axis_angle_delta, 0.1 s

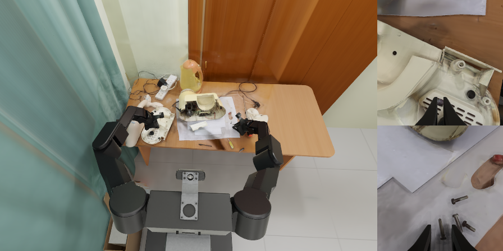R 622 -274 22, 46 54 -71, 77 -64 0, 20. L 559 224 85, 12 -44 -89, -98 -20 -3, 5. Camera -139 -5 1194, 54 3 -84, 4 -100 0

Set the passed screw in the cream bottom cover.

right position: -0.1 -0.2 -0.5; rotation: -0.33 0.40 -0.85 0.4; gripper: 1.8
left position: -0.5 -1.5 -2.1; rotation: -0.64 0.68 -0.36 1.8; gripper: 0.0
